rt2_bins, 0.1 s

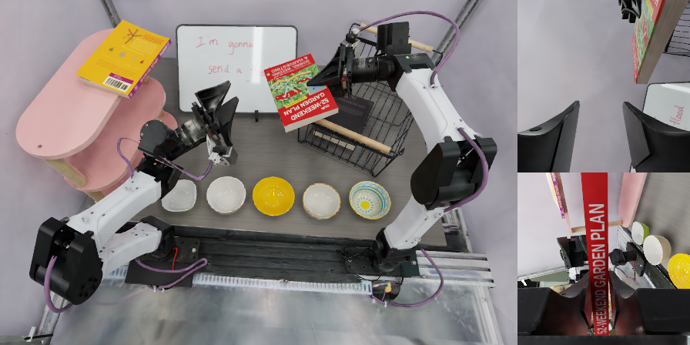R 352 -77 334, 15 94 -30, 0 -30 -95, 18. L 282 117 357, 49 -83 27, 7 -27 -96, 50. Camera -187 28 887, 46 2 -89, 6 -100 0

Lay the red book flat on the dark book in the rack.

0 133 119 127 127 126 119 255 131 130 130 128 132 136 107
